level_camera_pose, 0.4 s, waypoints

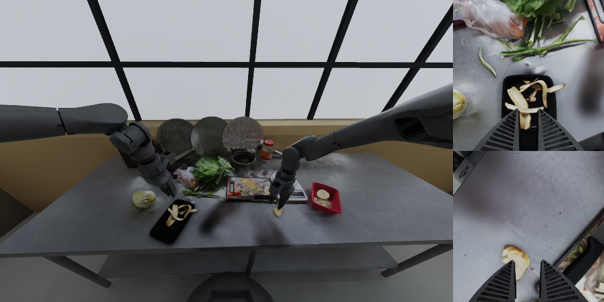R 272 626 428, -3 100 -3, -63 0 78, 36. L -262 501 397, 6 99 16, 94 0 -34, 24. Base. Camera 672, 0 54 84, 100 0 0
R568657357497600497437500578036 L435625349506599516594500466024 B500500500

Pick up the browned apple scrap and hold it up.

R572657353500600498423501564038 L434626348506599514594499466024
